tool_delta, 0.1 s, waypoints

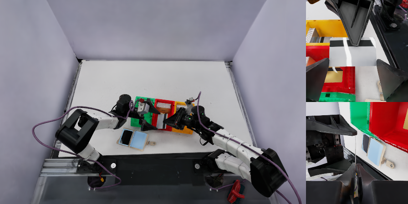R 73 803 368, -78 42 46, 43 90 -9, 1. L 25 809 376, 98 10 -16, -16 -1 -99, 85. Camera 957, 0 86 52, 100 -1 0

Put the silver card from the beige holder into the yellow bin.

R500500500501501500499 L500500500500500500495
